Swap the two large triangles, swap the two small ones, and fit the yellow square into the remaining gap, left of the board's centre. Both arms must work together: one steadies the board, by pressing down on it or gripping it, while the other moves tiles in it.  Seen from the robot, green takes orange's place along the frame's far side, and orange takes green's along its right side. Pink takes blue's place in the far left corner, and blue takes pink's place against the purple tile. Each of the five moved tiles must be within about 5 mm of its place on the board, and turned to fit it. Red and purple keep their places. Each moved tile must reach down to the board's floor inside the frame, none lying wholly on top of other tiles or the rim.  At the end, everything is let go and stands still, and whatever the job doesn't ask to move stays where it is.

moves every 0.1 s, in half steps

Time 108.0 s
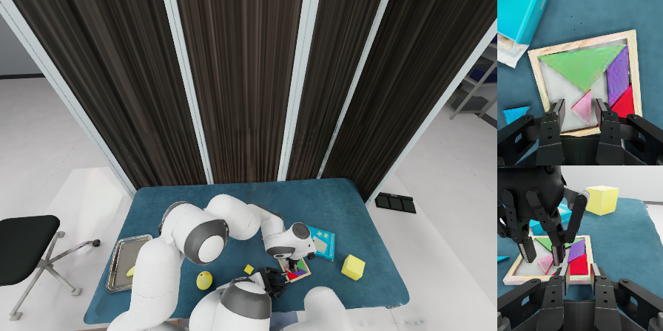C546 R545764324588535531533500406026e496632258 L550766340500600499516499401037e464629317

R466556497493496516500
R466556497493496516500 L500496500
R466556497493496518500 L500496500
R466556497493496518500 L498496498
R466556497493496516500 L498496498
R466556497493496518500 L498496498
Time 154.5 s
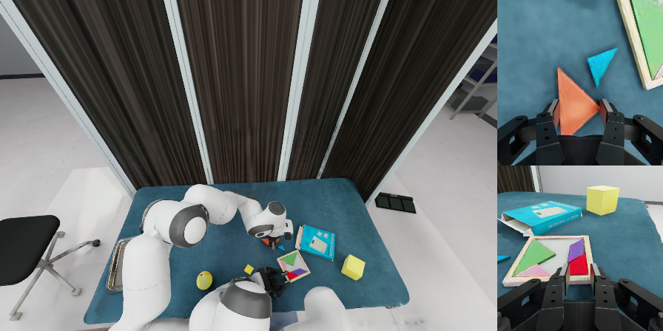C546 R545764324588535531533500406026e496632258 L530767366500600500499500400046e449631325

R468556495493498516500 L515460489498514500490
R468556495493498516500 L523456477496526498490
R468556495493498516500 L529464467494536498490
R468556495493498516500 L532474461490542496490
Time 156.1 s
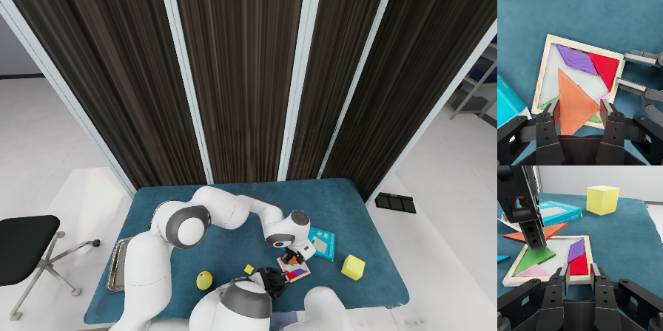C546 R545764324588535531533500406026e496632258 L552758341503600491417497444046e452633326

R468556495493498516500 L574532463487552485490
R468556495493498516500 L561534475489542487490
R468556495493498516500 L544528490490526492490
R468556495493498516500 L532522501492516494490
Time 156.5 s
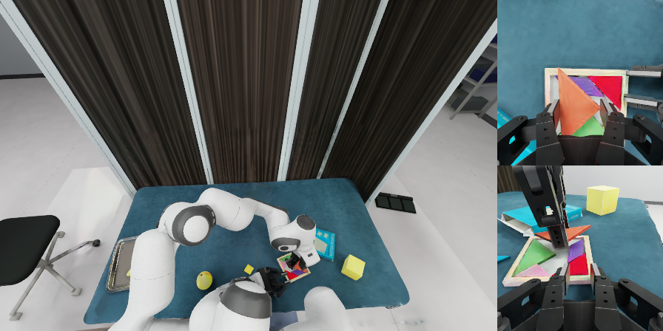C546 R545764324588535531533500406026e496632258 L558760336504599487408499461046e454638328

R468556495493498516500 L526516507494508496490
R468556495493498516500 L524512509494506496490
R468556495493498516500 L522512507494504496490
R468556495493498516500 L522512505494504496490
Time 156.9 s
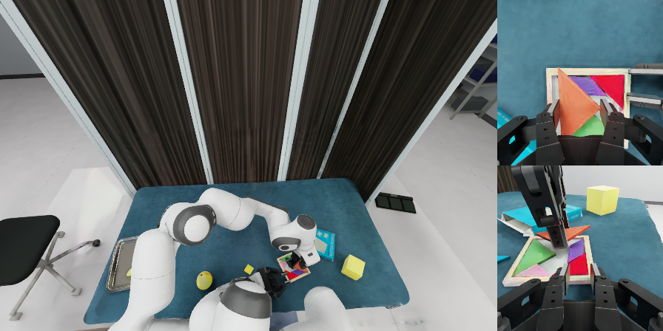C546 R545764324588535531533500406026e496632258 L559760337504599487407499463046e455640329

R468556495493498516500 L520512503494504496490
R468556495493498516500 L516512499494502496490
R468556495493498516500 L510510498
R468556495493498516500 L504504498
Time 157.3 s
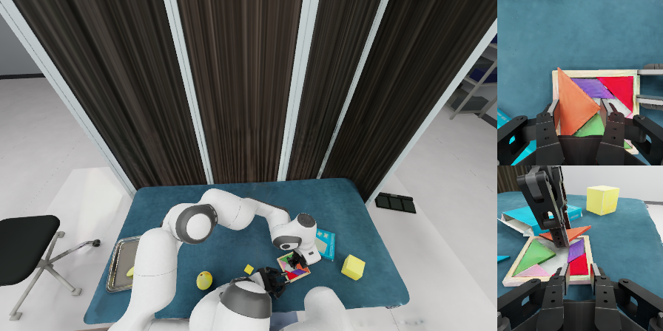C546 R545764324588535531533500406026e496632258 L561762337506599484407500464046e455643331

R468556495493498516500
R468556495493498516500 L498494500
R468556495493498516500 L496492502
R468556495493498516500 L496494502
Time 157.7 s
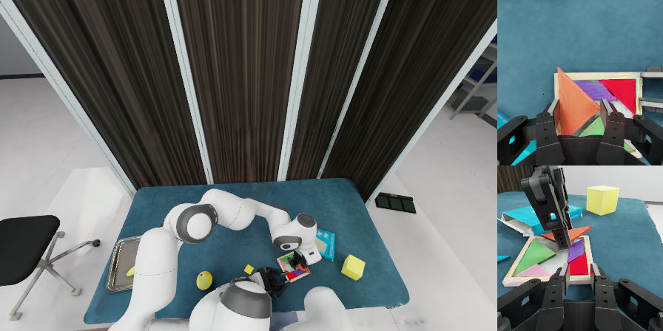C546 R545764324588535531533500406026e496632258 L562762337507598483407500464046e455644331

R468556495493498516500 L494496504
R468556495493498516500 L492496504
R468556495493498516500 L492496504
R468556495493498516500 L492496504
R468556495493498516500 L492496504
R468556495493498516500 L492496504
R468556495493498516500 L494496502
R468556495493498516500 L494498500
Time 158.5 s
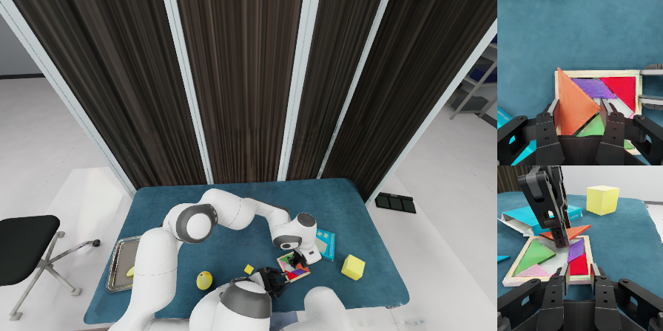C546 R545764324588535531533500406026e496632258 L562762337507599484407500464046e455643331

R468556495493498516500 L494500498
R468556495493498516500 L494502496
R468556495493498516500 L496502494
R468556495493498516500 L496502496
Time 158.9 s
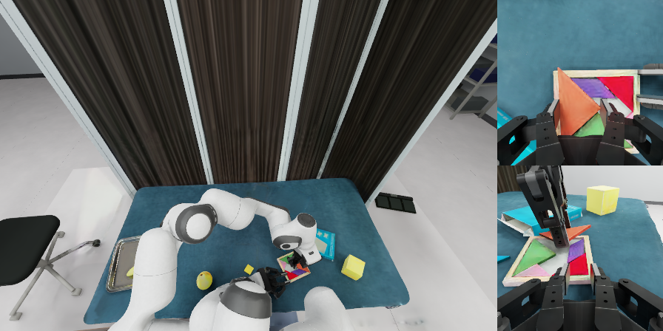C546 R545764324588535531533500406026e496632258 L561762337506599485407500464046e455643331

R468556495493498516500
R468556495493498516500
R468556495493498516500
R468556495493498516500
R468556495493498516500
R468556495493498516500
R468556495493498516500
R468556495493498516500 L502504500498500500490
R468556495493498516500 L500508500496500502490
R468556495493498516500 L500514500
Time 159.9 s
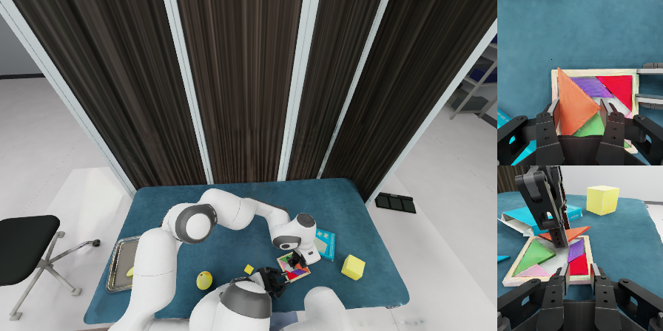C546 R545764324588535531533500406026e496632258 L560762337506599485407500464046e455643331

R468556495493498516500 L500520498
R468556495493498516500 L504518496
R468556495493498516500 L506514494
R468556495493498516500 L510512492
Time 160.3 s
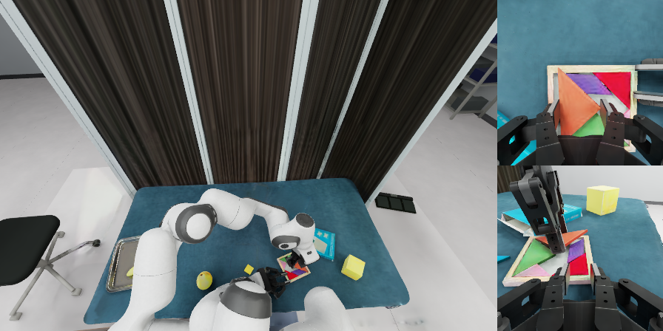C546 R545764324588535531533500406026e496632258 L559763338505599485407499463046e455643331

R468556495493498516500 L512510493
R468556495493498516500 L512510493
R468556495493498516500 L512510493
R468556495493498516500 L512510493
R468556495493498516500 L512508495
R468556495493498516500 L510506498
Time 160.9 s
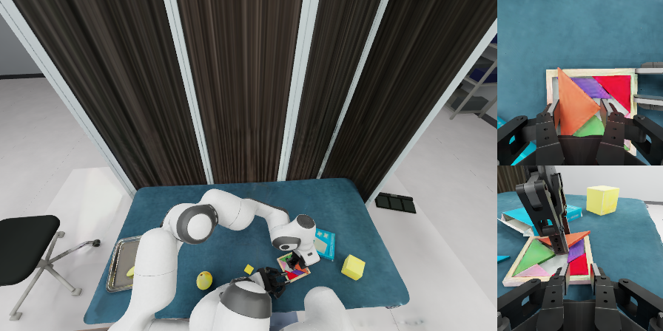C546 R545764324588535531533500406026e496632258 L560764337504599484407499464046e455643331

R468556495493498516500 L510504502
R468556495493498516500 L508502504
R468556495493498516500 L506502504
R468556495493498516500
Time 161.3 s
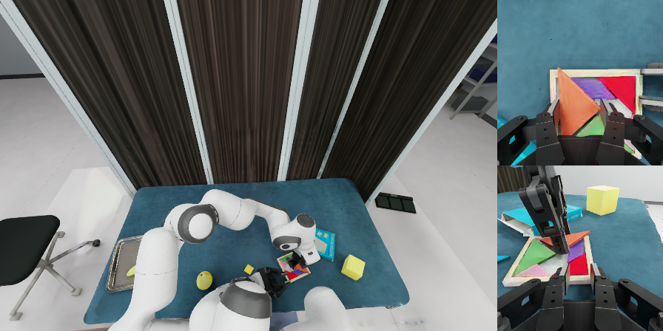C546 R545764324588535531533500406026e496632258 L561765337506598483407499464046e455645332

R468556495493498516500
R468556495493498516500 L498498498
R468556495493498516500 L496498496
R468556495493498516500 L496498496
R468556495493498516500 L496498496
R468556495493498516500 L496498496
R468556495493498516500 L496498496
R468556495493498516500 L496498498
R468556495493498516500 L496498498
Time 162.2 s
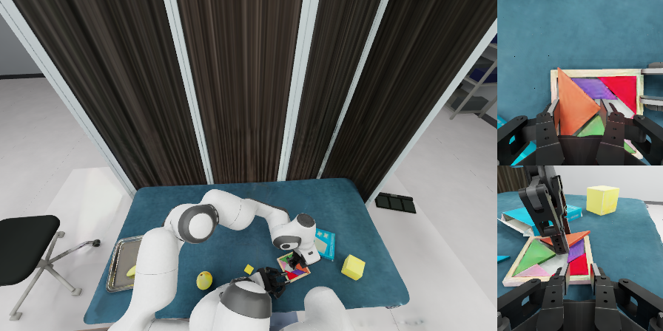C546 R545764324588535531533500406026e496632258 L561765337505598483407499464046e456645332

R468556495493498516500
R468556495493498516500
R468556495493498516500
R468556495493498516500 L498500500
R468556495493498516500
R468556495493498516500 L500502502
R468556495493498516500 L502502502
R468556495493498516500 L504502504
R468556495493498516500 L506502506
R468556495493498516500 L508502508
R468556495493498516500 L510502510
R468556495493498516500 L512502511
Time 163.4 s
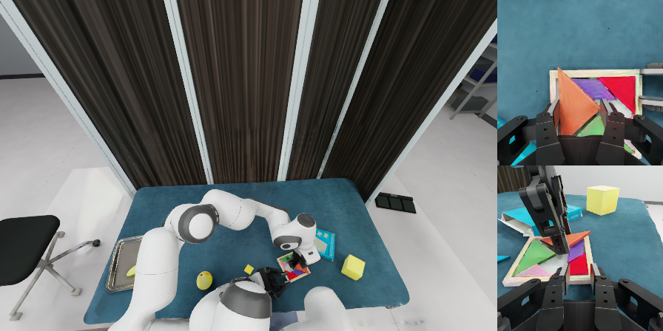C546 R545764324588535531533500406026e496632258 L561765337505598483407498464046e456645332

R468556495493498516500 L513502513
R468556495493498516500 L511502517
R468556495493498516500 L507502520
R468556495493498516500 L505504522
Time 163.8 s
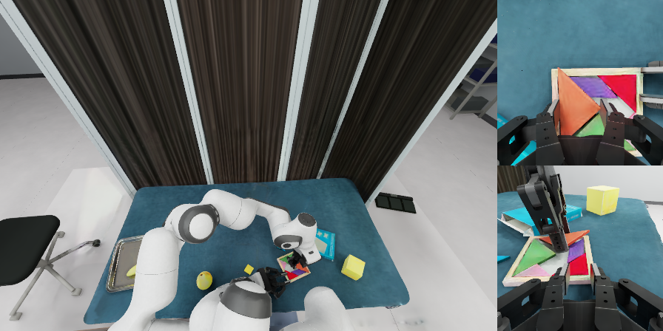C546 R545764324588535531533500406026e496632258 L561764338504598483407498464046e456645332

R468556495493498516500 L503504522
R468556495493498516500 L501504524
R468556495493498516500 L499504524
R468556495493498516500 L501504520
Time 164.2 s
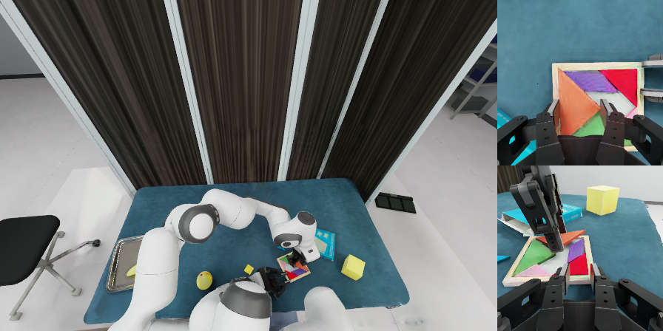C546 R545764324588535531533500406026e496632258 L561764340504598483406498465046e456645332

R468556495493498516500 L501504516
R468556495493498516500 L503504514
R468556495493498516500 L503504512
R468556495493498516500 L503504512
R468556495493498516500 L503504512
R468556495493498516500 L504504510
